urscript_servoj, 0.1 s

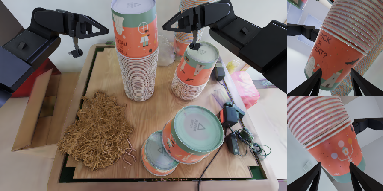R joints -63 22 63 -44 57 -64 -70, 648 -58 358, -18 96 -20, -86 -6 50, 51. L joints 54 -34 -50 55 -60 58 72, 631 160 356, -4 -98 -20, 86 7 -51, 52. Torso joints 20. Base. Camera 220 24 609, 52 0 -85, 0 -100 0
servoj([-1.0986, 0.3809, 1.1032, -0.7679, 0.9984, -1.1169, -1.2203]) # right
rq_move(124) # right
servoj([0.9486, -0.6004, -0.8733, 0.9605, -1.0543, 1.0208, 1.2502]) # left
rq_move(123) # left
set_torso([0.020])
set_base([0.000, 0.000, 0.0000])

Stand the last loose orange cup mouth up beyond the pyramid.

servoj([-1.1012, 0.3672, 1.1032, -0.7679, 1.0370, -1.0987, -1.1897]) # right
rq_move(119) # right
servoj([0.9564, -0.6000, -0.8733, 0.9605, -1.0890, 1.0077, 1.2184]) # left
rq_move(120) # left
set_base([0.000, 0.000, 0.0005])
